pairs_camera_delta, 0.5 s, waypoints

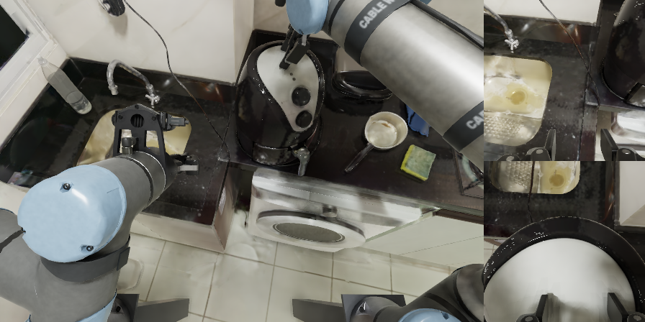R 106 -259 629, -31 39 87, 13 -88 45, 58. L -139 -6 522, 3 -17 98, 100 4 -2, 46. Camera 773, 0 -45 -89

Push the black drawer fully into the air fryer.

R: position x=+1 y=-19 z=-37 rotation rx=-0.2 ry=+0.2 rz=+0.0 | L: position x=-8 y=+6 z=-1 rotation rx=+1.0 ry=+0.7 rz=+1.4 grip=+1
